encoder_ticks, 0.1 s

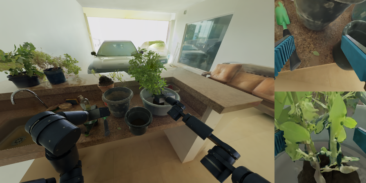R joints 153 -98 49 37 -2 -23 -144, 871 -206 161, 92 28 -26, 29 -96 1, 80. L joints -117 -119 146 -132 36 127 -40, 534 200 229, 75 -18 -64, 4 -95 31, 56. Torso joints 556. Base. Camera 144 0 618, 86 0 -51, -1 -100 0
3787,934,2603,2472,2021,1783,407,80,720,699,3707,544,2459,3495,1596,56,556,0,0,2048

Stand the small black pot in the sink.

3787,934,2603,2472,2021,1783,407,80,720,699,3707,544,2459,3495,1596,55,556,0,0,2048
